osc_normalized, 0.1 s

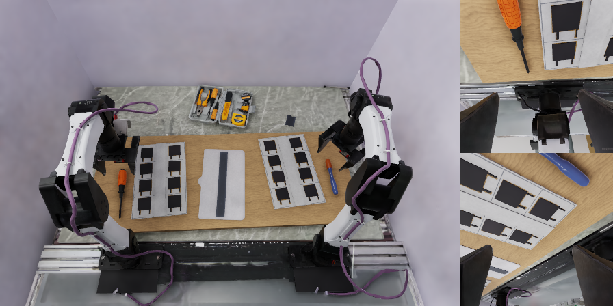R 284 -353 162, -1 1 -100, -79 -61 0, 87. L 243 342 164, -2 0 -100, 2 -100 0, 88. Camera -164 10 964, 50 -2 -86, -1 -100 2

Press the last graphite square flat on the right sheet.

done
